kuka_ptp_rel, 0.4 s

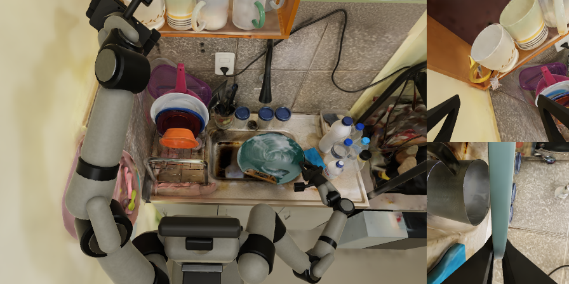R joints 33 47 49 -100 -40 -64 -12, 374 -419 135, 83 47 -30, 25 15 96, 8. L joints -154 29 -92 -48 70 62 -44, 403 168 822, 89 7 -45, -25 -76 -60, 89. Camera -105 -28 1190, 48 1 -88, 3 -100 1

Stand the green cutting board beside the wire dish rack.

R: PTP_REL {A1 0.32, A2 -0.13, A3 0.10, A4 -0.47, A5 -0.22, A6 0.54, A7 0.19}
R: GRIP(0.0)
